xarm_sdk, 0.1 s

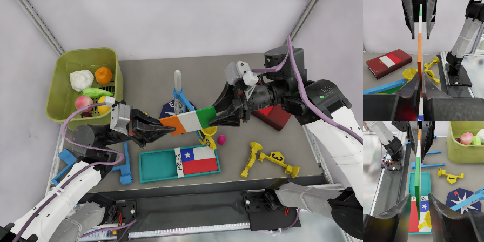R 196 -59 373, -7 96 -26, 100 6 -4, 30. L 188 50 343, 5 -97 24, -100 -4 3, 4. Camera -33 32 816, 45 -3 -89, -7 -100 -1
right.set_servo_cartesian([195.8, -59.2, 373.0, -171.5, -74.6, 85.1])
right.set_gripper_position(284)
left.set_servo_cartesian([188.3, 50.4, 343.2, 6.6, -76.2, 86.0])
left.set_gripper_position(38)

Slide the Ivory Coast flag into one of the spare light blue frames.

right.set_servo_cartesian([195.8, -57.1, 373.9, -172.8, -75.1, 85.4])
right.set_gripper_position(288)
left.set_servo_cartesian([188.2, 50.4, 343.4, 6.2, -76.2, 86.3])
left.set_gripper_position(0)
